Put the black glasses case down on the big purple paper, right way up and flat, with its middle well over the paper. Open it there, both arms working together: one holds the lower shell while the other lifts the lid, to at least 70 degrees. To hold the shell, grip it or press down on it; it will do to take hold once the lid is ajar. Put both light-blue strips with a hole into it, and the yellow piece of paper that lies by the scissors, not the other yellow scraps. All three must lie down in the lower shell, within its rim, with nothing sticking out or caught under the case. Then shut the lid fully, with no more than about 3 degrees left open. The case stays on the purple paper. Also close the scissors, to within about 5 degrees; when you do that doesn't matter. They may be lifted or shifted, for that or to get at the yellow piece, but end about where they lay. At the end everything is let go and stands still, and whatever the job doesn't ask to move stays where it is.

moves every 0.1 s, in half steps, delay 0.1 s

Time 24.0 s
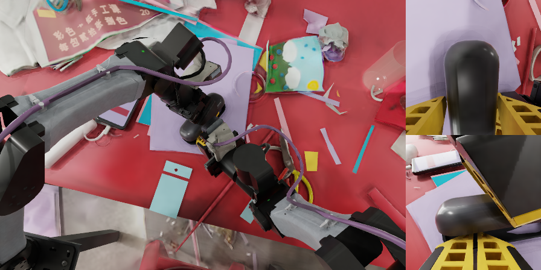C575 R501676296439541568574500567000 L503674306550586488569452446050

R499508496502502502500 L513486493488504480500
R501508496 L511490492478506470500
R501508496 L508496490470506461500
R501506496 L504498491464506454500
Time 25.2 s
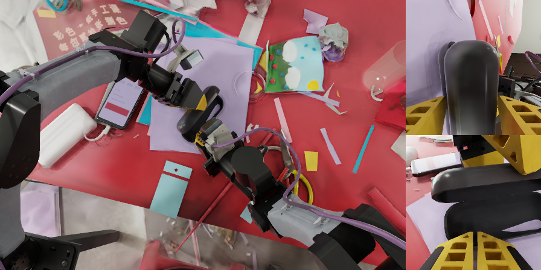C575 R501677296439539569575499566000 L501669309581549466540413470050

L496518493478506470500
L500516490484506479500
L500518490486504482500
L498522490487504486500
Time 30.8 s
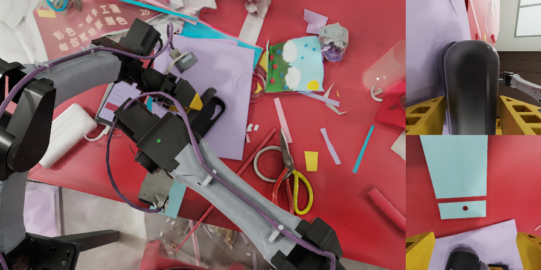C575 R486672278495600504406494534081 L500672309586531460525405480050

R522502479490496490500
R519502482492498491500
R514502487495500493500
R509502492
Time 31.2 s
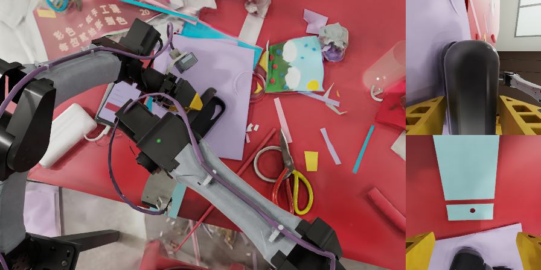C575 R488672276498600502405497532081 L500672309586531460525405480050

R505502495
hold
hold
hold
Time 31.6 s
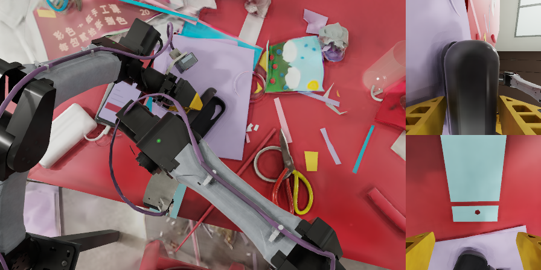C575 R489673275499600500405499532081 L500672309586531460525405480050

R493516505500498502500
R487530509503496505500
R489548506501496504500
R489562506500496502500
R484550513503496505500
R482544514505498505500
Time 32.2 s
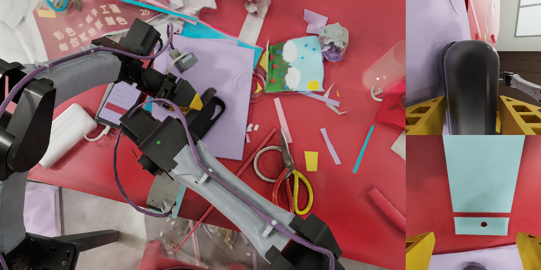C575 R490679274502600498405502531081 L500672309586531460525405480050

R484538513505498505500
R486534511505498505500
R488530511505498505500
R489534508
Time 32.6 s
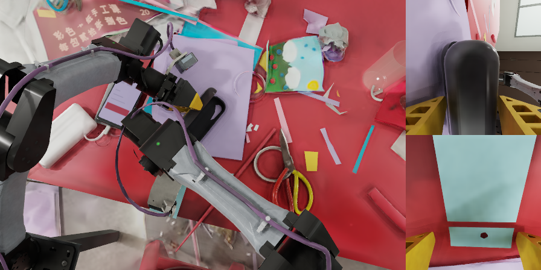C575 R490682274502600498405503531081 L500672309586531460525405480050

R487526509503498505500
R486518511505498507500
R488518511505498505495
R488518511505498505495
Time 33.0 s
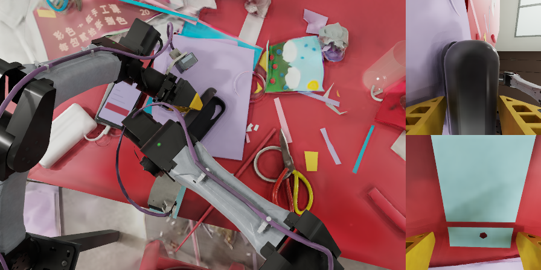C575 R490682274501600499405502531080 L500672309586531460525405480050

R489518508503500505492
R491518508503500504492
R493518507503500504492
R497516507502500502492
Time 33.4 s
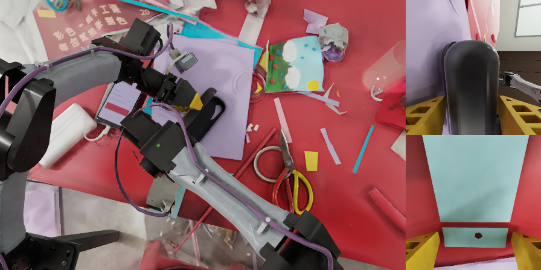C575 R489683275500600500405500530070 L500672309586531460525405480050

R497516507502500502492
R497516507500500502492
R495516505500500502492
R497516505500500502495
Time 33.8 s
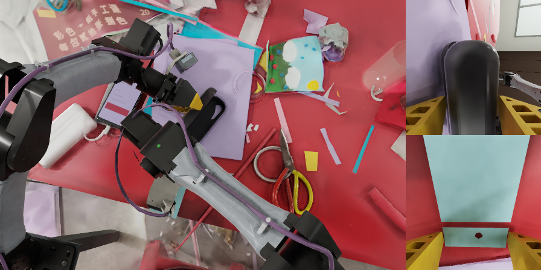C575 R489683275500600500405500530062 L500672309586531460525405480050

R495516505500500502495
R495516507500500502506
R495516507
R495516505
R495516505
R504516499498500498500
R513516491495500495500
R519488484490502492500
R526458476487502488500
R507424495492512500500
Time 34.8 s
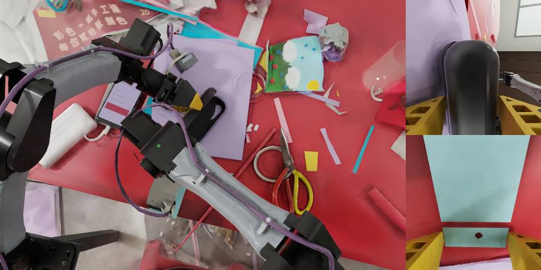C575 R489682274501600499405501530062 L500672309586531460525405480050

R483392518499520515500
R483394528503534526500
R500416520498544529500
R527448511489554525500
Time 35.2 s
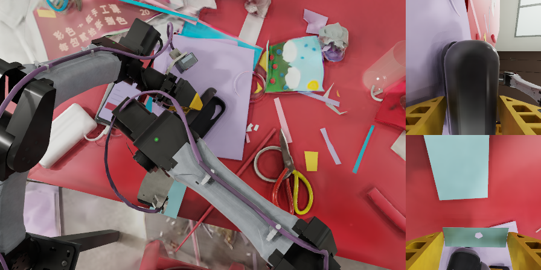C575 R487672276497600501407496536062 L500672309586531460525405480050

R522442518494558532500
R510428529502560538500
R498422531504560542500
R493426534507560544500
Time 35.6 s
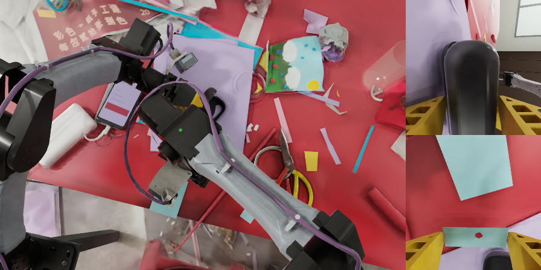C575 R495674276494600494419498559062 L500672309586531460525405480050

R495434534504560542500
R497438535504560540500
R494436540504560542500
R492434542506560542500
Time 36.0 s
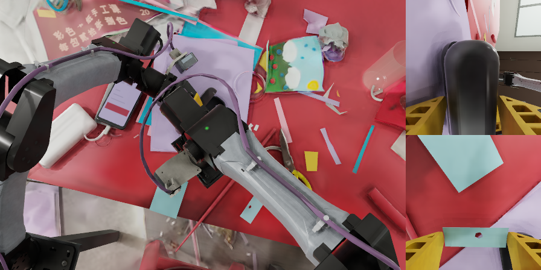C575 R499674278484599496439493579062 L500672309586531460525405480050

R491430545506560542500
R489428547507560544500
R489430549507560544500
R490430551507560544500
